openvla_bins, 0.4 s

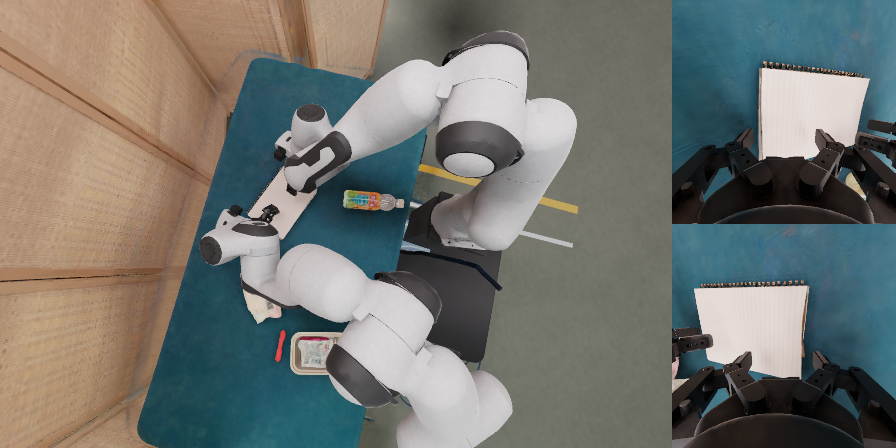R -118 -136 1001, -18 40 90, 50 -75 43, 85. L -221 -6 993, 21 -21 95, 50 -82 -29, 85. Camera 1021, 0 -13 -99

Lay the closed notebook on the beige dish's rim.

128 128 131 127 127 129 255 128 128 131 127 129 128 255
